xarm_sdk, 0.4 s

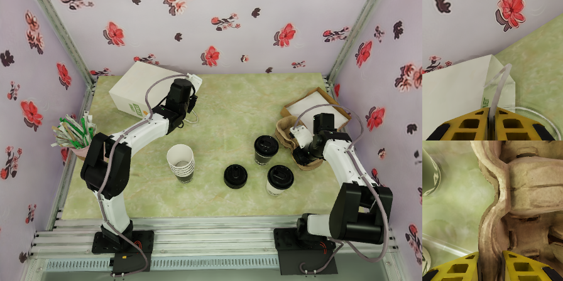R 276 -323 96, 32 7 -95, 43 -90 8, 15. L 506 101 201, 89 -5 -45, -28 -84 -46, 3. Camera -168 8 965, 51 0 -86, -2 -100 0
right.set_servo_cartesian([276.1, -323.2, 96.2, 175.3, -18.5, 26.9])
right.set_gripper_position(140)
left.set_servo_cartesian([505.6, 101.0, 201.1, -134.4, -50.1, -56.5])
left.set_gripper_position(28)

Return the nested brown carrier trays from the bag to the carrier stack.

right.set_servo_cartesian([279.8, -323.4, 95.1, 174.8, -19.1, 27.0])
right.set_gripper_position(108)
left.set_servo_cartesian([505.4, 101.2, 200.9, -134.4, -50.1, -56.5])
left.set_gripper_position(0)
